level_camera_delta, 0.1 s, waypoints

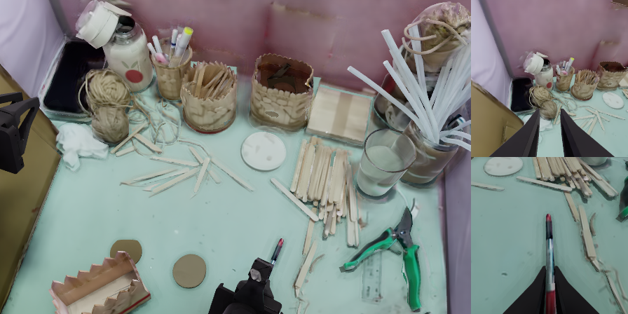R 43 799 218, 35 61 71, 90 -1 -44, 10. L -276 540 386, 32 35 88, 94 0 -34, 22. Camera 812, 0 87 49, 100 0 0

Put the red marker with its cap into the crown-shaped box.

R499485501499502499490 L499500500500500500502
